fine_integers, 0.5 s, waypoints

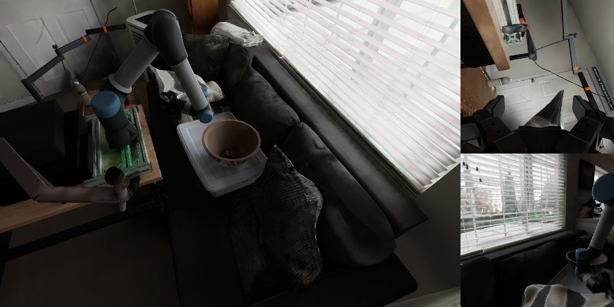R 250 232 350, -74 65 13, 21 5 98, 85. Camera 202 -972 1180, 24 60 -76, 92 -38 -1
24968,23204,34999,5588,-15995,-16792,8480

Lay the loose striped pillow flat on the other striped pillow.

30606,12868,45418,5587,-16005,-16790,8499
